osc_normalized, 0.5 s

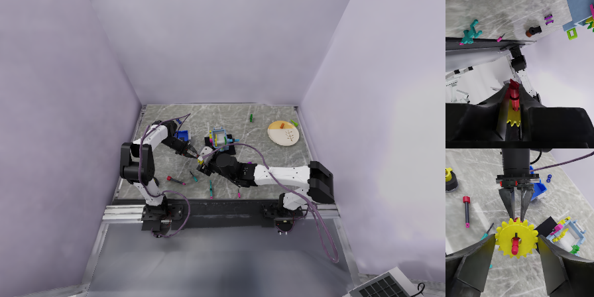R 194 88 219, 60 75 -29, 80 -51 32, 65. L 245 129 155, -17 -74 -66, 80 -49 35, 13. Camera -196 22 937, 53 -3 -85, -2 -100 2

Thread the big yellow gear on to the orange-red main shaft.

[0.048, 0.039, -0.059, -0.005, -0.007, 0.002, 0.45, 0.000, -0.001, 0.003, -0.001, 0.004, -0.001, 1.00]
